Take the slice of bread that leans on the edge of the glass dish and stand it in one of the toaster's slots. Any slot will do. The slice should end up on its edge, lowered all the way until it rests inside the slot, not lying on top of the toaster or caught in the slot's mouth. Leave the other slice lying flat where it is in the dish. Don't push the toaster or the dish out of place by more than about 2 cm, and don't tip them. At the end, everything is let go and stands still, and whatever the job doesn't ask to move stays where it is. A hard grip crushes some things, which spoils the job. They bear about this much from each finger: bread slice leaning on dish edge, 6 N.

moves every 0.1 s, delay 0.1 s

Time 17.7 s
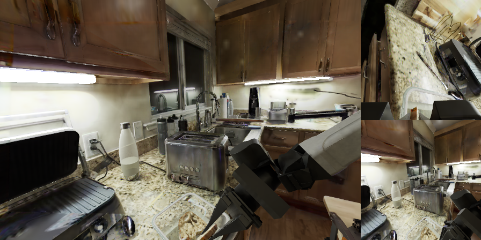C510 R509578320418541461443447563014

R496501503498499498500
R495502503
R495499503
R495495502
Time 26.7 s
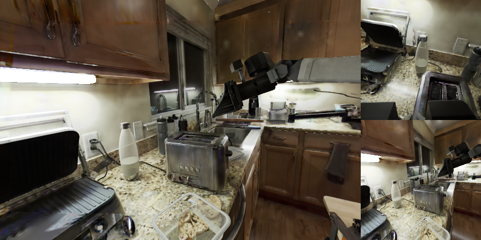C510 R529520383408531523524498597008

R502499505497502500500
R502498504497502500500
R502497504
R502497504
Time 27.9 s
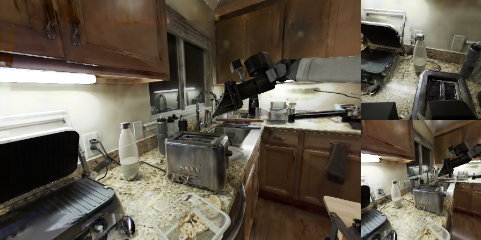C510 R530520384408532524526501597008

R501509472496502495518
R501517460493503492508
R501522449491502490500
R503520449491503490500
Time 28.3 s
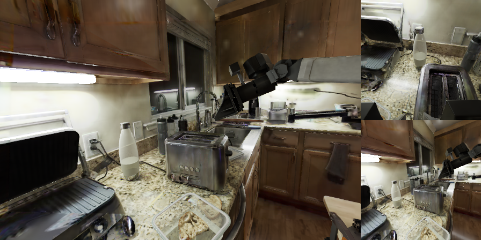C510 R529525378412540524529505596025

R505525456491504488500
R507532461490506486500
R506533467491505487500
R506538470491506485500
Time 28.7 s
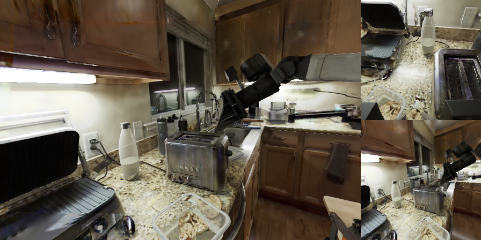C510 R529532367418552523533511594025

R507540472491506483500
R506531477493505486500
R505538480493505484500
R503547484492506481500
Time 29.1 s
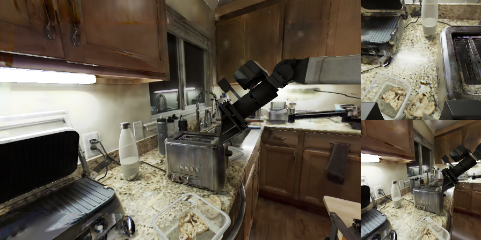C510 R529540361426564523539512591025

R502544487493505484500
R502549488492505481500
R503546490493505481500
R502537491495504484500
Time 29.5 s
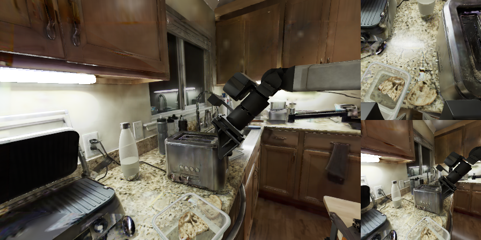C510 R529553359440577522546511588025

R500532492497504485500
R498522494499504488500
R497517496500503490500
R496517496500503491500
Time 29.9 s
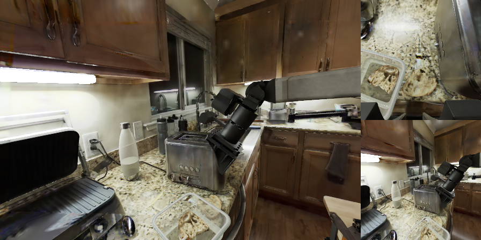C510 R529562358453586521551507586025

R498513496500502493500
R498511496500501494500
R497508496500501495500
R496508496500500495500
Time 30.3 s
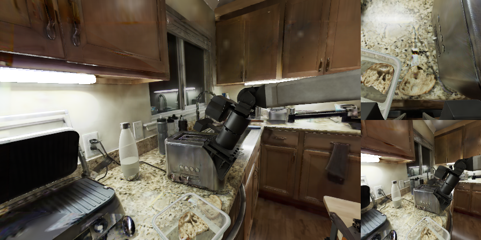C510 R529566359460589522554504584025

R496509495500500495500
R496510495500500495500
R496509495500500495500
R496506495500499497500
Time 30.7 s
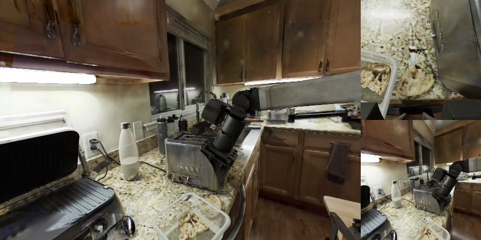C510 R529569359465591522556501583025

R497503494
R497501494
R497500494
R497501494
R496500494
R497500494
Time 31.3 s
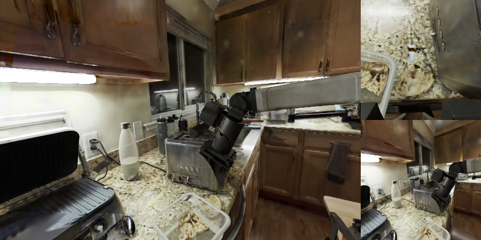C510 R529570359466591522556500583025

R498500496
hold
hold
hold
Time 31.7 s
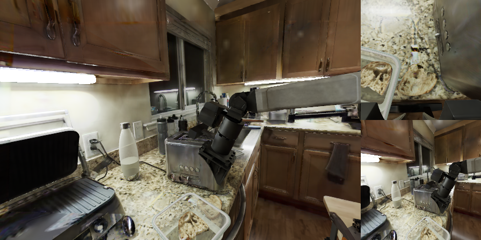C510 R528570357466591522555500584025

R490504507499499499486
R480507514499497499486
R469513521498494498495
R468519522496492497506
R476518518496491497500
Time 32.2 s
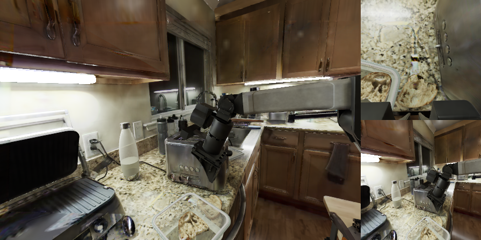C510 R518572364466592521553500585013

R480521514495489497500
R482524513494488496500
R483522513494489497500
R489530511494491497500
